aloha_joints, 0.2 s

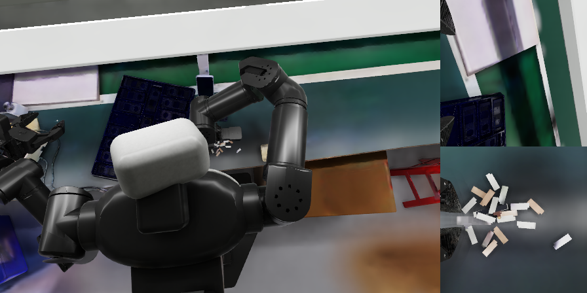R joints -86 -15 127 -107 88 -54 22, 261 -73 17, 1 0 -100, -100 5 -1, 17. L joints 13 16 44 -131 -18 55 -80, 376 446 249, 74 -31 -60, -38 -92 1, 92. Camera 15 -100 1197, 20 -2 -98, -11 -99 0
[0.219, 0.279, 0.772, -2.283, -0.317, 0.956, -1.395, 1.00, -1.510, -0.270, 2.208, -1.872, 1.537, -0.947, 0.383, 0.18]

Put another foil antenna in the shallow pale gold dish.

[0.219, 0.279, 0.772, -2.283, -0.317, 0.956, -1.395, 1.00, -1.481, -0.279, 2.189, -1.860, 1.556, -0.961, 0.381, 0.18]
